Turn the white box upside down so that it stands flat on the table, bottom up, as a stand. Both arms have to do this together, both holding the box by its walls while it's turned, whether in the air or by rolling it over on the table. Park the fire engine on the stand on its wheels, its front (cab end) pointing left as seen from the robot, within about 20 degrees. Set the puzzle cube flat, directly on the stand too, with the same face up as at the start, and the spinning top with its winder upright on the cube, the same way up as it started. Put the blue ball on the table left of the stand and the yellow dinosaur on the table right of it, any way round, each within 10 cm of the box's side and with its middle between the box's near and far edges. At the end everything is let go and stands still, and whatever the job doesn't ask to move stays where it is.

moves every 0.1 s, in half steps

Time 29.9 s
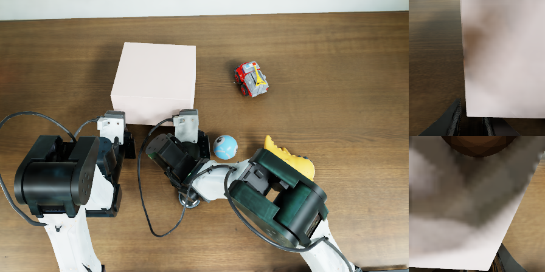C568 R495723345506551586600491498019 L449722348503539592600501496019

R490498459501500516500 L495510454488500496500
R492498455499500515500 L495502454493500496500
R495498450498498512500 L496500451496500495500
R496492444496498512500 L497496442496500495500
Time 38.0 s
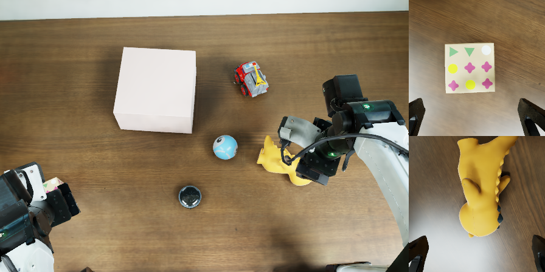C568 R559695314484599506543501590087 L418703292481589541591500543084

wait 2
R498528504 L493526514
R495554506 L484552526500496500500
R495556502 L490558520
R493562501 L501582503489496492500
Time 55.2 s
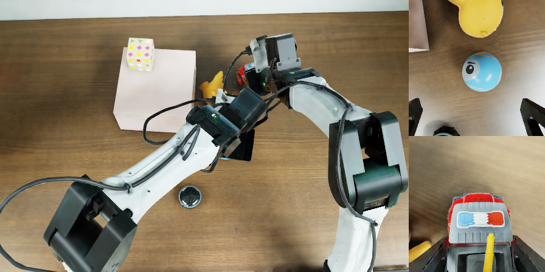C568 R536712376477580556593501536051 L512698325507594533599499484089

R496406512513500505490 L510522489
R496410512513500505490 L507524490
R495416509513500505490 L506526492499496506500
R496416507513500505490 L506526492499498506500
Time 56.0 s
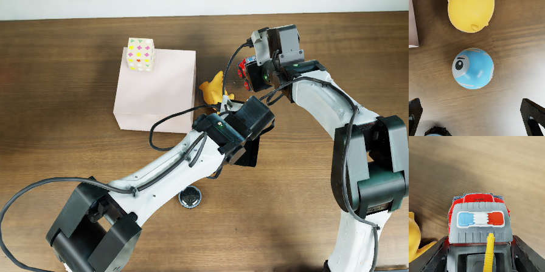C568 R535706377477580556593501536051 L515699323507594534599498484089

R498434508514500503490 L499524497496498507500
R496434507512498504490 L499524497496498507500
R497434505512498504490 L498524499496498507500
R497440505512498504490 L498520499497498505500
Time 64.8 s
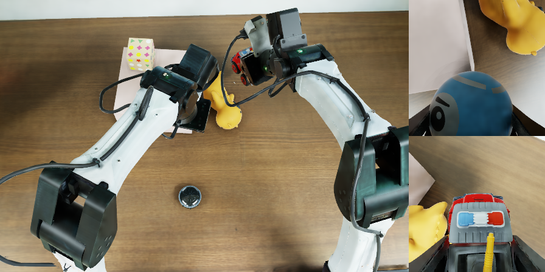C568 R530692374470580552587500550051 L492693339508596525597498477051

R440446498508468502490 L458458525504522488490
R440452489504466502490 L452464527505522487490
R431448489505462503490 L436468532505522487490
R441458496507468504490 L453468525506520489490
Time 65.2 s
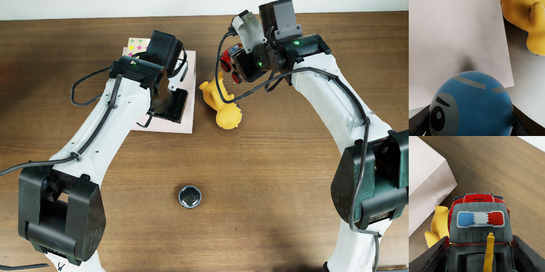C568 R523685372463580548579500561051 L481692343512596525596495472051

R438472493505466503490 L458468523508522489490
R434480488502464501490 L454470528509524487490
R424478485501460503490 L438472533509524487490
R435478491503468504490 L453472530510520489490
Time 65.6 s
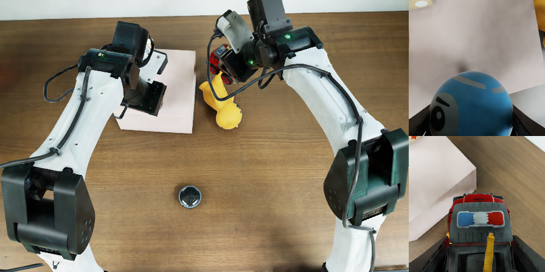C568 R515682369457581541569501572051 L470690347516595526594493467051

R434478488504468505490 L457478530510524489490
R433480485504466505490 L453486530508524489490
R424482481503462504490 L439490536508524489490
R435486486503468504490 L454498528506520489490
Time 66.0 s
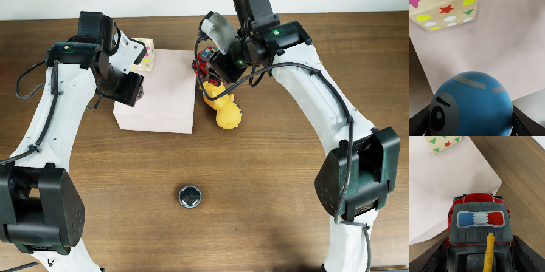C568 R507680367452581534559501581051 L459687352521593530592492461051

R433486485503466506490 L457506527506522489490
R432486483503466506490 L453506530506524489490
R423486478503462506490 L438504537508524489490
R433488481503468506490 L454504528507520490490
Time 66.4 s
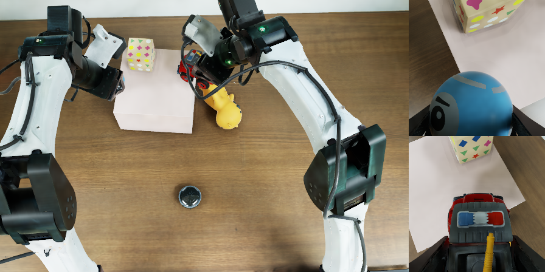C568 R499680364447580527547501588051 L449688357524592531589491455051

R431488480503466508490 L458514528510522489490
R430488479503464508490 L459524531512522490490
R422486477504462509490 L444532538514522490490
R434488479504468509490 L458528528512518490490
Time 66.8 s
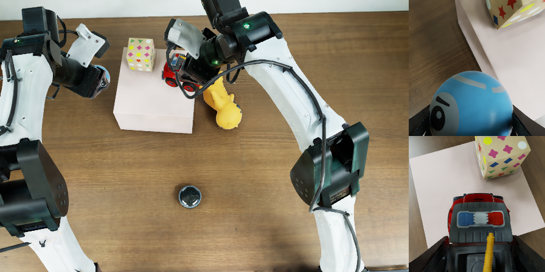C568 R490679361443580519534502594051 L439692360528590534586492450051

R433496476502468510490 L477542522514520491490
R433502476502466510490 L493556519516522490490
R425508475502462510490 L493588505512522490490
R438508477502468510490 L497586489501518489490
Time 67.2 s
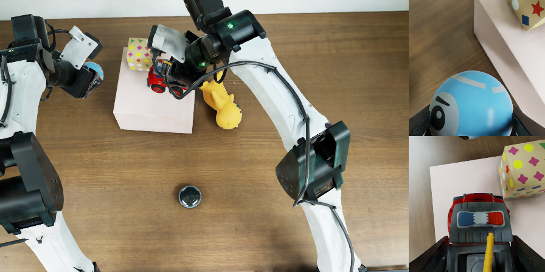C568 R482680359439579511521502598051 L435698365530585542583499444051

R448514479502472510490 L504592484501516489490
R459518483502476510490 L512592490507516490490
R462520487502478510490 L515594485506516489490
R466526487502482510490 L514590478498514490490
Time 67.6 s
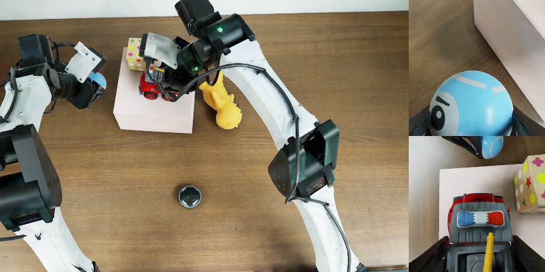C568 R477683357437577507512502599051 L434709366532583546580503440051

R470530489501486507490 L511582479495510488490
R480534483497490505490 L511566483496508491490
R483522484497492505490 L511556483494508490490
R488510485497492505490 L511544483494506490490
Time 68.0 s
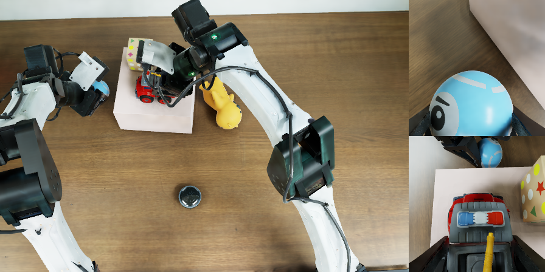C568 R475688358435576505509501600051 L434716365533582546579502439051

R493504483497494501490 L510536485496506491490
R493504483497494501490 L510532485496506491490
R495504484497494501490 L510530485494506490490
R495504484496496500490 L510530485494506490490
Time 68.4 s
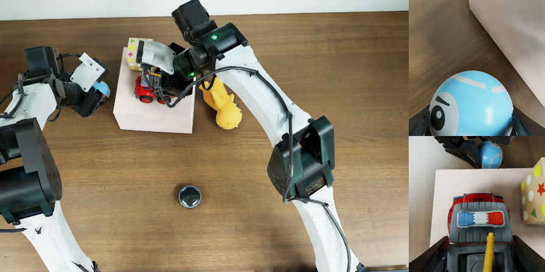C568 R475688358434575505509501600051 L434717365533582546579503438051

R495504484 L510528485494506490490
R495504484496496500526 L510526485496506491532
R495502484496496500526 L509520487495504493532
R496498487497496501519 L507510490498504495521
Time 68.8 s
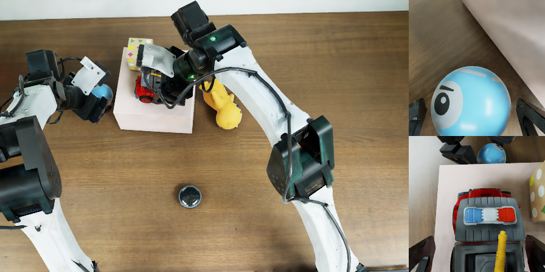C568 R475690356436576503508503600075 L435719364537582544578499437082

R493484496 L503500495
R497472501 L500488496
R499460502 L499476497
R496430507509500509500 L499446502
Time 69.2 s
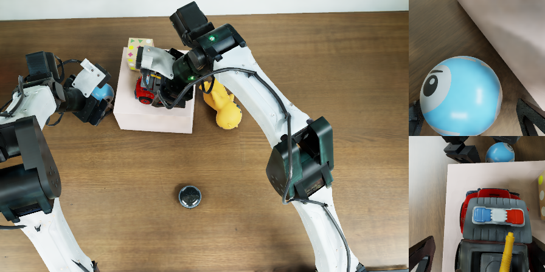C568 R475688354436577501507505600076 L436720361539583541577495436082

R493404514518500514500 L498416508
R494396512522500518500 L492380523512498504500
R494382511526500523500 L489352535519498507500
R495398509523500521500 L490368537521498507500
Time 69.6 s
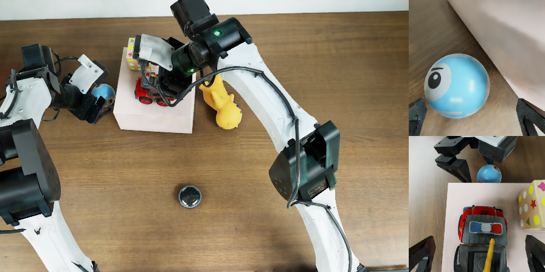C568 R474678355431573507507497600076 L437712360540584536577491436082

R501426503515500515500 L491400534521498507500
R503460504507500508500 L494434524515498506500
R502480505 L496448516512498504500
R503484508 L495448518513498505500
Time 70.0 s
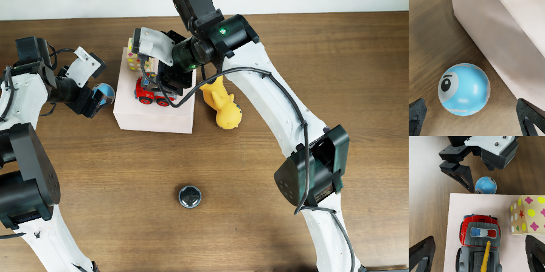C568 R473673355429570509506494600076 L436708361540583538577493436082

R503482508 L495446518513498505500
R503484508 L495450518512498504500
R501484507 L495460513509498505500
R499484506 L499480506
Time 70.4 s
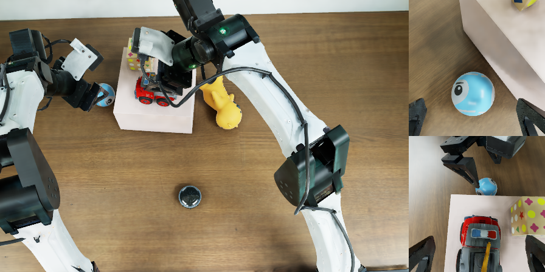C568 R473672355428569509506494600076 L435701364538581544577498436082

R500488504
R501496503 L501508498
L500506500
L500506500
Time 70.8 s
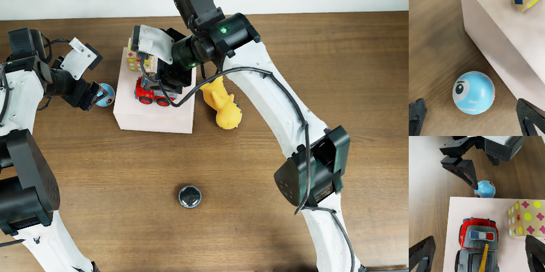C568 R473671355428569509506493600076 L435701364538582544578498437082

L500506500
L500504500
L500504500
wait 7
L500504500
hold
L504484484500510500500
L509466466497518501500
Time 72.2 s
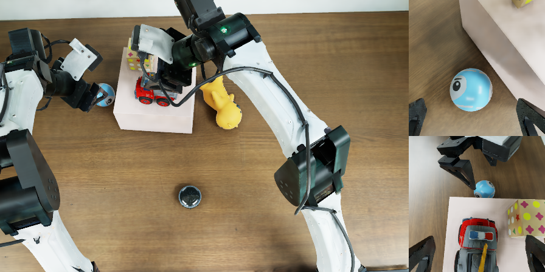C568 R473671355428568510506493600076 L436701361538583540577495436082

L516462448504528502500
L519456438512534504500
L521458425512534502500
R517502493500502500500 L523476408506536501500
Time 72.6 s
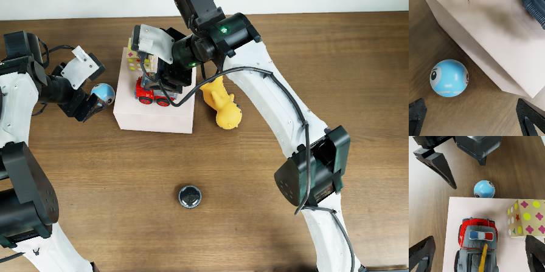C568 R473671355428568510507493600076 L438696352542584535567497426082

R532502485500504500500 L525492405504536500500
R545498478500506500500 L525500405504536500500
R554486474502508501500 L529500405504536500500
R561486469502510501500 L532496404505536498500
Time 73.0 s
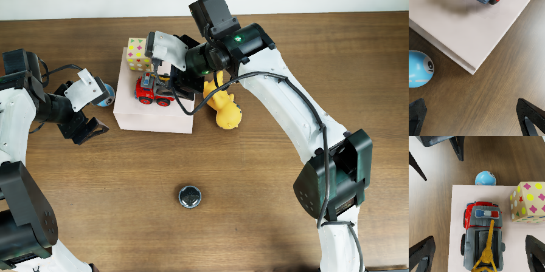C568 R481672352428568512510493599076 L442695338547584526554496416082

R564490468500510500500 L535498408505536498500
R569498468499510497500 L544498415505536498500
R569502468499510497500 L556500419505536498500
R569504468501510498500 L563502422504536497500
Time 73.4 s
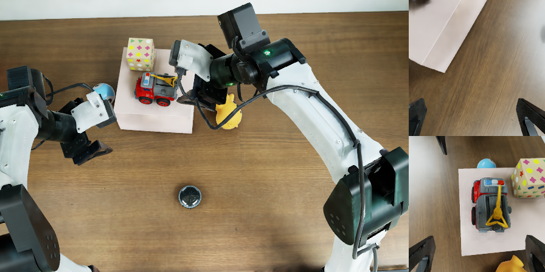C568 R492671347429568517516493598076 L447694326550585520540498408082

R569502468501510498500 L580502433504538497500
R570502469501510498500 L588504444503536495500
R568504470501510498500 L590506448500534496500
R568504470501508498500 L589510447498532495500
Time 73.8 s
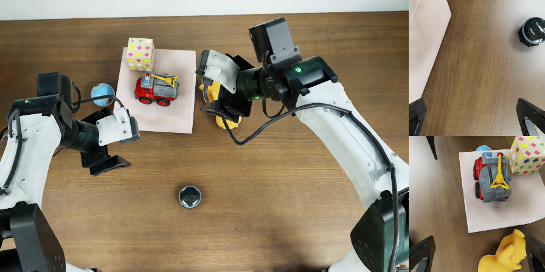C568 R505670341430568522524493597076 L460694319552585511522499403082

R567506467501508498500 L588514444498532495500
R566506469503506499500 L583518444498530495500
R565506466503506499500 L576526441499530493500
R564504468502504501500 L568534434498530495500
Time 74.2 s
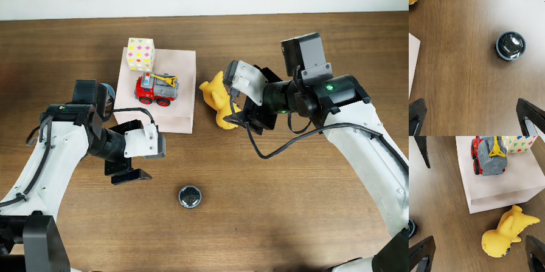C568 R517671336432569527531493595076 L473697312554584502506498400082

R557504469502504501500 L558538431498528495500
R537506476 L541528447498520495500
R530510477498498499500 L531526453498518495500
R527512478496498498500 L528526458499516493500
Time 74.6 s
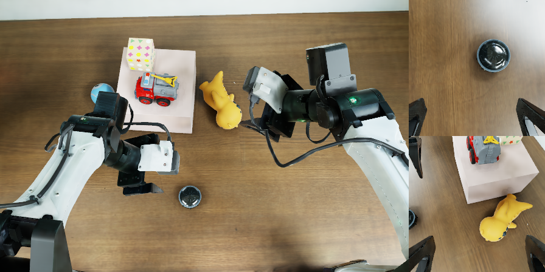C568 R525670333433568531534491593076 L479702306554584496495498400082

R530512477 L528530456498518495500
R525508479498498499500 L526526459498516495500
R518508482 L521522464498514495500
R514510482497498501500 L518522466498512495500
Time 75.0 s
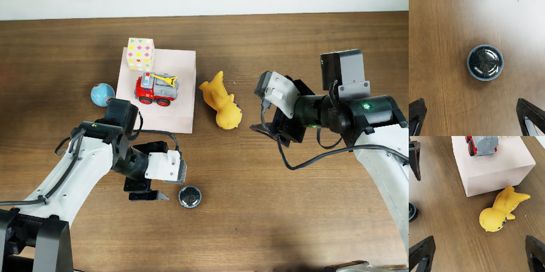C568 R530670331434568533536491593076 L482704303554584493489499401082

R511512483 L515522467496510495500
R510512485 L516522465496510495500
R512510486496498500500 L516522465496510495500
R510510485 L513522466496510495500
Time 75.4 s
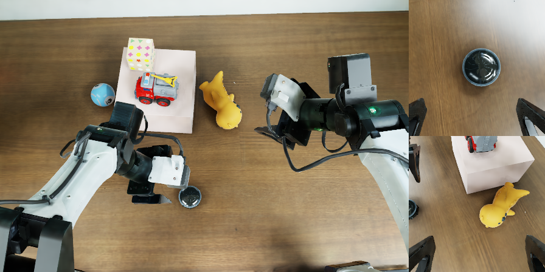C568 R532670330434567533538491592076 L484706302554584492486500401082

R505510487 L509518469496508495500
R500510491 L508516472496506495500
R497512492 L505514473496506495500
R497512492 L504514475493506496500
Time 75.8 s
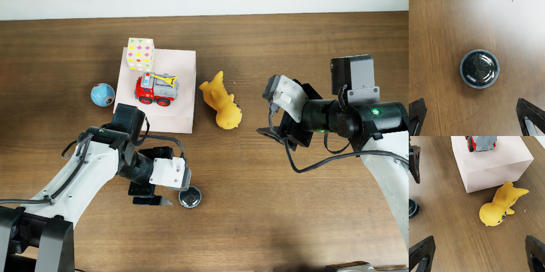C568 R533670329434567534538491592076 L485706301554583492485500401082

R497512492 L504512475493506496500
R498510495 L504512475495504497500
R499508497 L505512478495504497500
R498508499 L503508486
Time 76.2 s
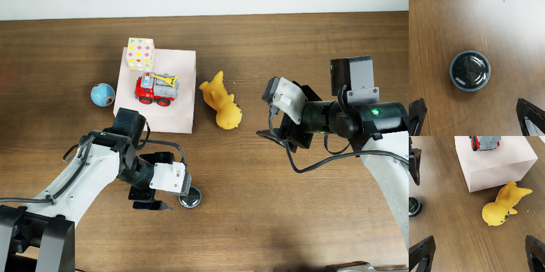C568 R532670329434568532536491593076 L485708298555583488483497401082

R500508500
R500506500
R500506500
R499506502
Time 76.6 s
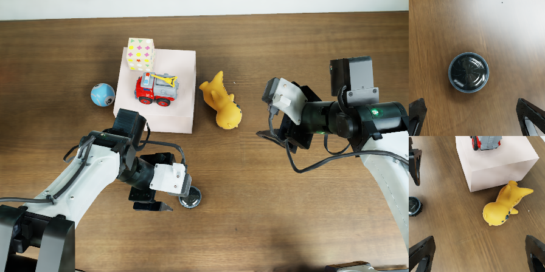C568 R532671328434568532536492593076 L485708298556582488482498402082

R501504503
hold
hold
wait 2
L516524499
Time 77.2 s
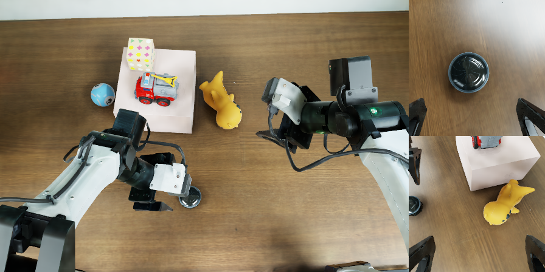C568 R532671329434568531536493593076 L486708299556582489482499402082

L534550500
L529546492493498501500
L524550488487494504500
L527552496492494503500
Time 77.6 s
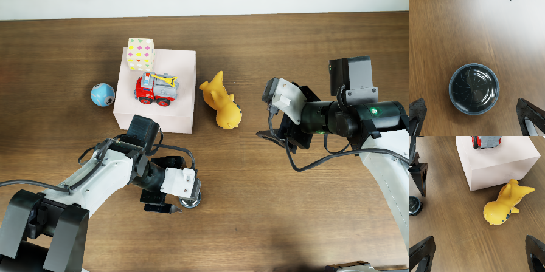C568 R532671329434568531536493593076 L491716299557582490480502402082

L526550493492494503500
L517544489488494505500
L507524495491492504500
L501514498494494503500
